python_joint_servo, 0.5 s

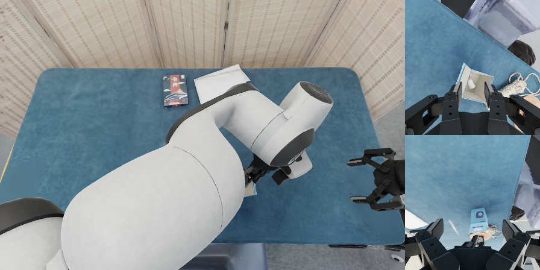R joints -16 -10 -20 -141 29 110 1, 368 -389 241, 7 57 -82, -99 11 0, 85. L joints -36 23 -10 -104 0 105 58, 375 -137 177, -31 22 -92, -46 82 35, 34. Camera 220 -9 858, 39 2 -92, 4 -100 -1
right.servo_j([-0.285, -0.183, -0.351, -2.462, 0.500, 1.923, 0.013])
right.gripper.move(0.085)
left.servo_j([-0.626, 0.400, -0.171, -1.824, 0.003, 1.830, 1.021])
left.gripper.move(0.034)

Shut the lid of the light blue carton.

left.servo_j([-0.656, 0.614, -0.191, -1.501, 0.051, 1.549, 1.134])
